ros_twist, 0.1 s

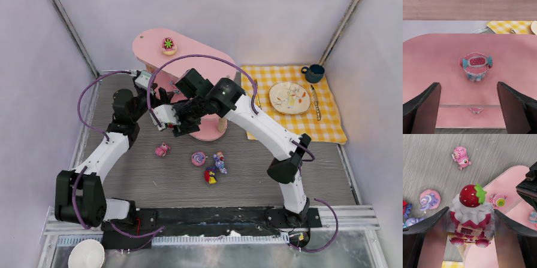R 250 103 286, 6 65 -76, 85 36 38, 48. L 415 168 266, 85 -53 -5, -53 -85 0, 69. Camera -174 26 955, 50 0 -87, -1 -100 -1

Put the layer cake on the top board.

right_twist: {linear: {x: 0.035, y: -0.004, z: 0.113}, angular: {x: 0.46, y: 0.16, z: -0.22}}
right_gripper: {position: 0.004}
left_twist: {linear: {x: -0.003, y: 0.000, z: -0.004}, angular: {x: -0.01, y: 0.01, z: 0.02}}
left_gripper: {position: 0.070}
